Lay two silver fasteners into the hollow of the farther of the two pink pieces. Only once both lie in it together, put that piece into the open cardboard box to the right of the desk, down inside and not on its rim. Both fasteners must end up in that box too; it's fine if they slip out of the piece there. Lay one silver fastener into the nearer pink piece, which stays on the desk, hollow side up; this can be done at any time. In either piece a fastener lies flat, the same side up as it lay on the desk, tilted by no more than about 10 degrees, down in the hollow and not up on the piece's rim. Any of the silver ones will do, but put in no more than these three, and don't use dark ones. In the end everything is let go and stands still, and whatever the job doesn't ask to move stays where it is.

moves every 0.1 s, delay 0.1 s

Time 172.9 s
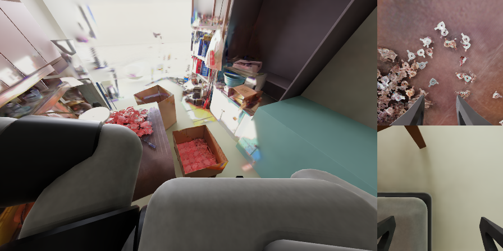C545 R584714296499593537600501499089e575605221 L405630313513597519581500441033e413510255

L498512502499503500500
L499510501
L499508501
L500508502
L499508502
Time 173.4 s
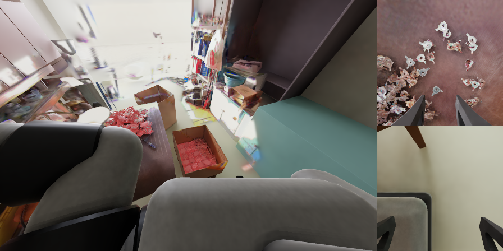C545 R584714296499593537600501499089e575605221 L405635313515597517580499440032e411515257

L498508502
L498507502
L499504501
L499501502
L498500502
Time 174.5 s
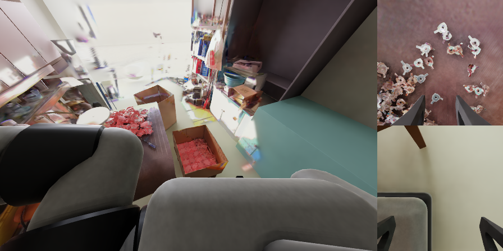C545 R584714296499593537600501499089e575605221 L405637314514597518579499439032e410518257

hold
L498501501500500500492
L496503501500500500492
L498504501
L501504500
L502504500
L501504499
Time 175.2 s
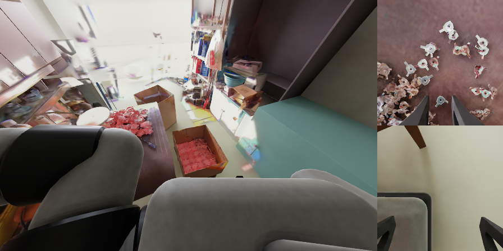C545 R584714296499593537600501499089e575605221 L404639314514597518579500439023e410519257

L501503500
L501502500
L501502500
L501502500
L501502500
L501502500
L501502500
L500502500
L501502500
L501502500
L501502500500500500483
L501502500500500500483
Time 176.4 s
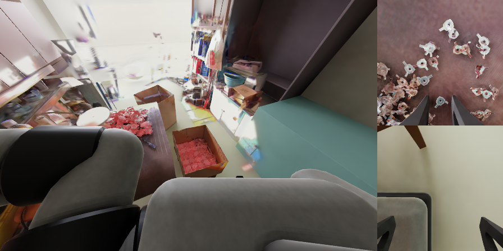C545 R584714296499593537600501499089e575605221 L404640315514597518579500439014e410520257

L502502498500500499493
L501502498
L501502498
L500502499
L501491498500500500490
L501481498
L496474500
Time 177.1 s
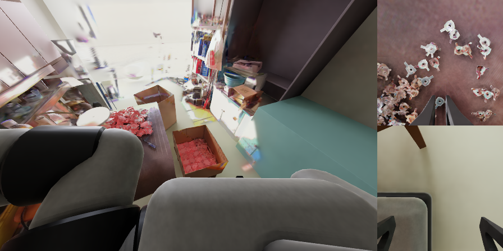C545 R584714296499593537600501499089e575605221 L404638314514598517579500438011e410518257

L490472502501498500491
L480480501501492499491
L471488501501487498491
L464494500501486498491
L466497501501487498491
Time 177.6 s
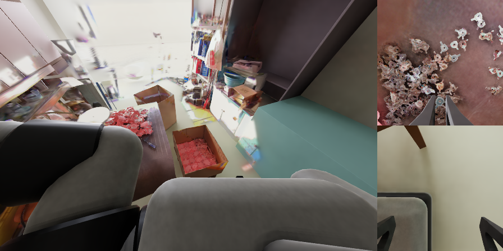C545 R584714296499593537600501499089e575605221 L391630315509597521587502451011e411513256

L472499502502489497491
L472499502502489497491
L469499503502488498491
L471499503502489498491
L474499503502489498491
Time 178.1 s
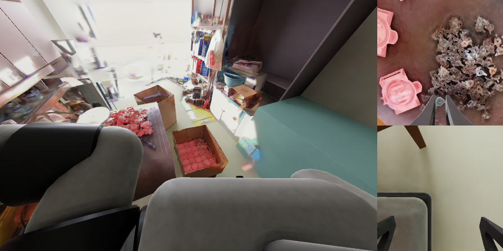C545 R584714296499593537600501499089e575605221 L374629317506596526595502469011e410518257

L476500501501489498491
L479500502501491498491
L486500501501494498491
L490502501501495497491
L492503501501495497491
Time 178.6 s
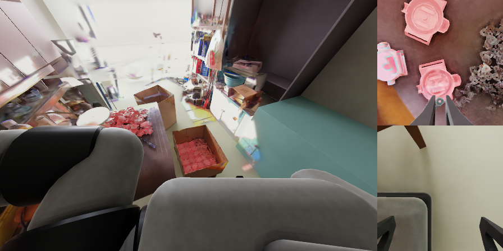C545 R584714296499593537600501499089e575605221 L363630317503596528598502482011e409523258

L493503501501496498491
L497502501
L500503501
L501505501
L502506501
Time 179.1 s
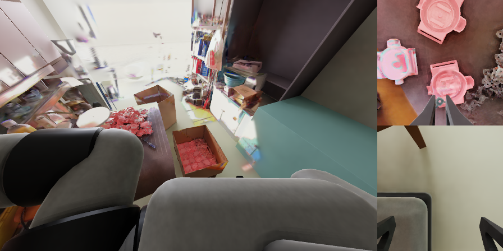C545 R584714296499593537600501499089e575605221 L361632317503596529599501486011e408526259

L502507501
L501505500
hold
hold
L500498501
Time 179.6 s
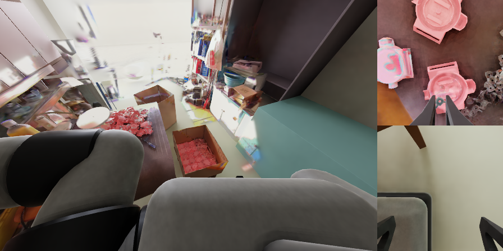C545 R584714296499593537600501499089e575605221 L361635317504596529599500486010e408528259

L500498501
L500498501
L500498501
L500498501
L500498501
hold
L504500503
L506502505
L507503505
L507503504
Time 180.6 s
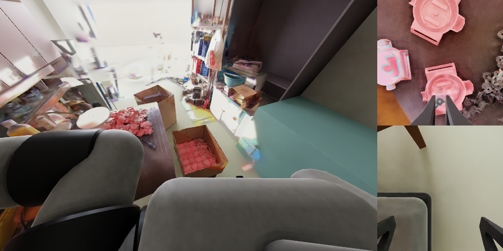C545 R584714296499593537600501499089e575605221 L363635318505596529599499486010e408529259

L503504502
L501504502
L500506501
L499507499
L499504499
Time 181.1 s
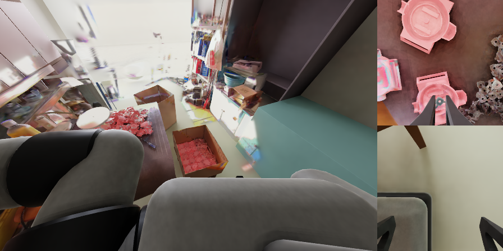C545 R584714296499593537600501499089e575605221 L364637320505595530599499485010e407530259

L499503498
L499502498
L499502498
L499502498
L499502499
L499501499
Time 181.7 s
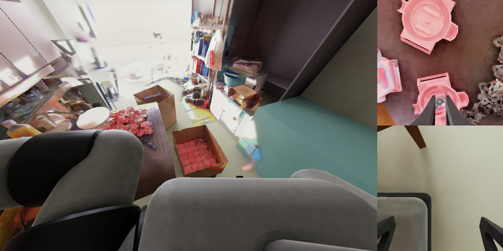C545 R584714296499593537600501499089e575605221 L364638319505595529599499486010e407531259

hold
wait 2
L500499500500499500514
L500499500500499500505
hold
hold
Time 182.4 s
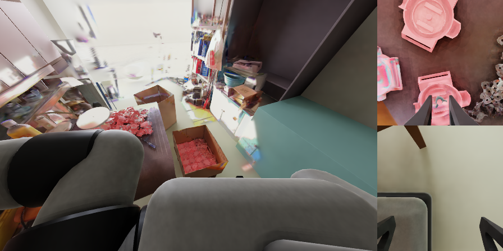C545 R584714296499593537600501499089e575605221 L364638319504596529599500486015e407531259

hold
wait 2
L500491499
L501483499
L508480500499502501500
L515482500499504501500
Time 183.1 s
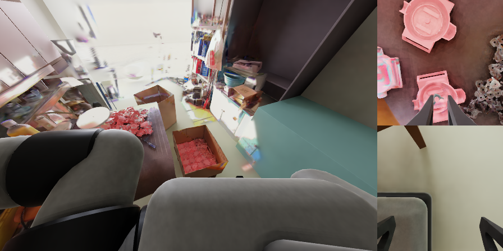C545 R584714296499593537600501499089e575605221 L365633319504596529599500486015e408527259

L528491499498505500504
L533496497498506501500
L533498498498506501500
L532498498498506501505
L532497498498507501500
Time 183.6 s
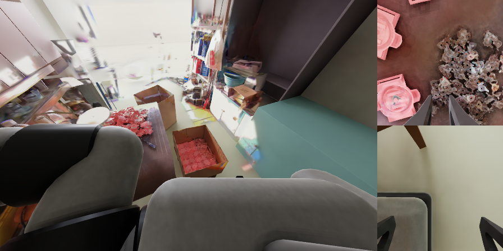C545 R584714296499593537600501499089e575605221 L381631319506597525597500476019e410519257

L536498497498508501500
L521498497498505501500
L521498498498505501500
L527498497498506502500
L538499498498508501500
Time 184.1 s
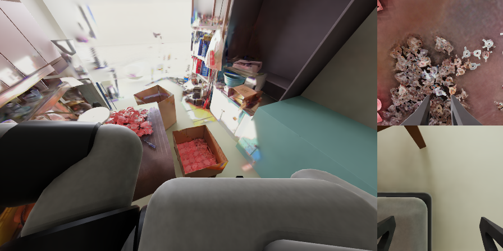C545 R584714296499593537600501499089e575605221 L396631318507597522594500467022e410516256

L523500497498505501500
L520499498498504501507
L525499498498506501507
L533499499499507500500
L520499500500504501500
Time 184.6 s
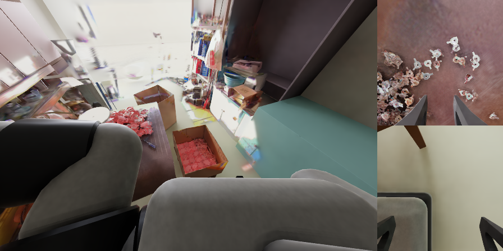C545 R584714296499593537600501499089e575605221 L410631316508598517591500458028e411515256

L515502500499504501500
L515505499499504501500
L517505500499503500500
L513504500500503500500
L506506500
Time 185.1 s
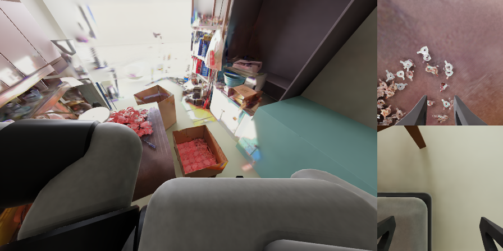C545 R584714296499593537600501499089e575605221 L417633315508599515589500455028e410517256

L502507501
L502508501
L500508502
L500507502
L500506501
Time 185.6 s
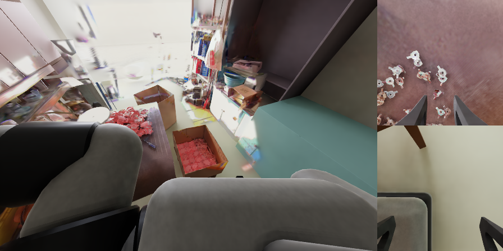C545 R584714296499593537600501499089e575605221 L418636315508599515589499454028e409520257

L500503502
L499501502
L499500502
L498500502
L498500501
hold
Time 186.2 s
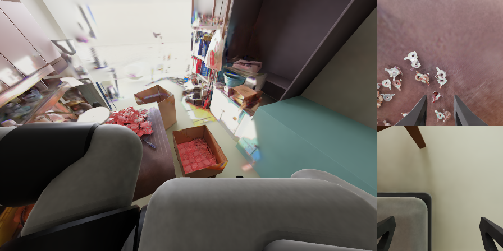C545 R584714296499593537600501499089e575605221 L417637315508599515589500454028e409521257

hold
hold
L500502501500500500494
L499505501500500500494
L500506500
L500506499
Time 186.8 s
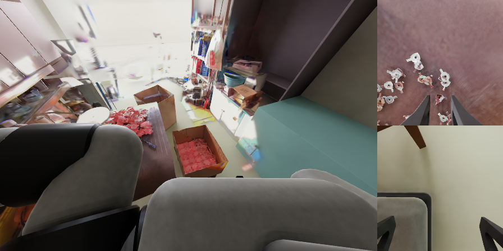C545 R584714296499593537600501499089e575605221 L417639315508599515588500453022e409522257

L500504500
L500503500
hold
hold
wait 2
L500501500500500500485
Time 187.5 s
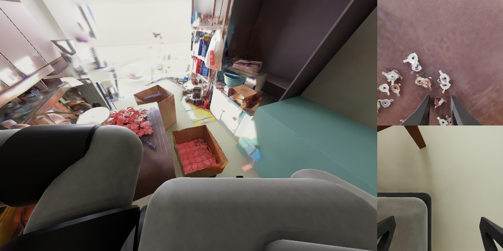C545 R584714296499593537600501499089e575605221 L417640315508599515588500453022e409524258

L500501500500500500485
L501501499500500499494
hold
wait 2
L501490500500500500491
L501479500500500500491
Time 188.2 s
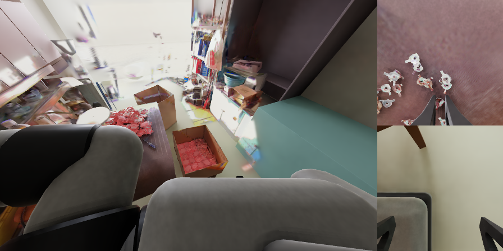C545 R584714296499593537600501499089e575605221 L417640315508599515588500453010e409522257

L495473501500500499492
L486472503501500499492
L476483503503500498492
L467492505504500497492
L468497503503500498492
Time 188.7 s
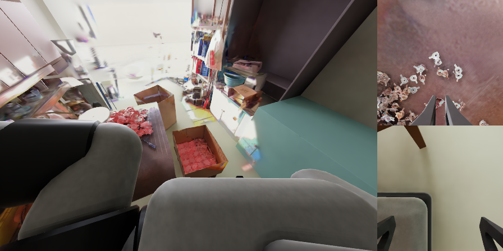C545 R584714296499593537600501499089e575605221 L409630320511597521588501452010e411515256

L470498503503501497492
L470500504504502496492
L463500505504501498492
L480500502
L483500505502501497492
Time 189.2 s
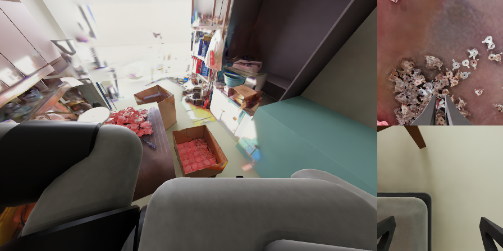C545 R584714296499593537600501499089e575605221 L392630321512596527588502452010e410516257

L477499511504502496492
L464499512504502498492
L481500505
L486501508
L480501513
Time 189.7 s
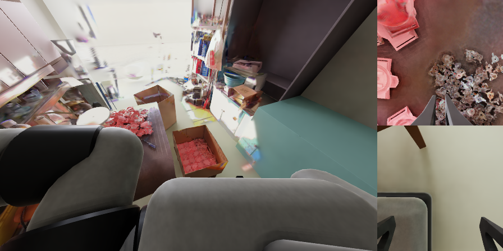C545 R584714296499593537600501499089e575605221 L381629327518593531586501449010e409523258

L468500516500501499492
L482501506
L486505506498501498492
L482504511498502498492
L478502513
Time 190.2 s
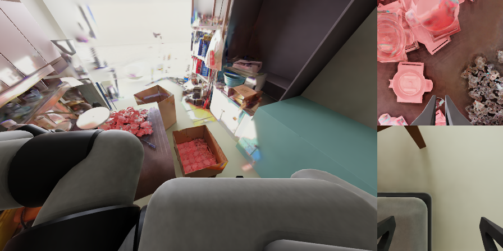C545 R584714296499593537600501499089e575605221 L368629335518593531584501446010e407533260

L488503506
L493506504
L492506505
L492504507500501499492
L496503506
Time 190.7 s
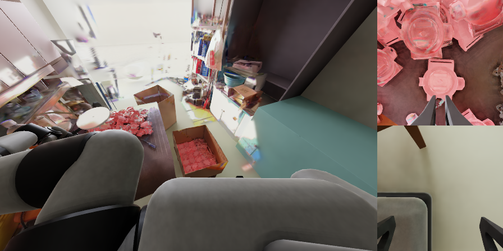C545 R584714296499593537600501499089e575605221 L361631338518594529584501446010e407546262

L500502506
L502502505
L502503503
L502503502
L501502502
